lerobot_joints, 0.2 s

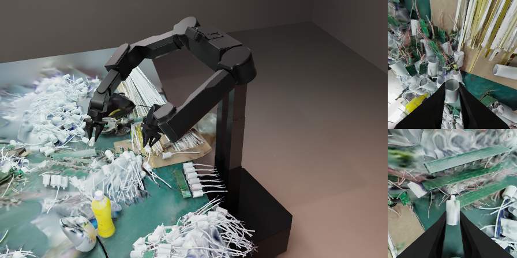R joints -57 38 82 -72 -56 12 41, 648 -195 83, 38 28 -88, 77 -62 13, 24. L joints 69 -13 -118 107 36 18 -82, 458 11 108, 46 10 -88, -89 10 -45, 25. Torso joints 40. Base. Camera 993 1414 1217, -40 -72 -56, -87 48 0
{"right_j1.pos": -57.0, "right_j2.pos": 38.4, "right_j3.pos": 82.2, "right_j4.pos": -72.2, "right_j5.pos": -56.4, "right_j6.pos": 11.6, "right_j7.pos": 40.8, "right_grip.pos": 24, "left_j1.pos": 69.1, "left_j2.pos": -12.8, "left_j3.pos": -117.6, "left_j4.pos": 106.8, "left_j5.pos": 36.4, "left_j6.pos": 17.6, "left_j7.pos": -82.2, "left_grip.pos": 25, "t1.pos": 40.0, "forward.pos": 0.0, "left.pos": 0.0, "turn_left.pos": 0.0}

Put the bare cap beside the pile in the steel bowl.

{"right_j1.pos": -56.0, "right_j2.pos": 39.8, "right_j3.pos": 80.4, "right_j4.pos": -74.3, "right_j5.pos": -61.0, "right_j6.pos": 6.2, "right_j7.pos": 45.6, "right_grip.pos": 18, "left_j1.pos": 68.8, "left_j2.pos": -10.9, "left_j3.pos": -117.4, "left_j4.pos": 106.8, "left_j5.pos": 38.8, "left_j6.pos": 19.4, "left_j7.pos": -82.7, "left_grip.pos": 21, "t1.pos": 40.0, "forward.pos": 0.0, "left.pos": 0.0, "turn_left.pos": 0.1}
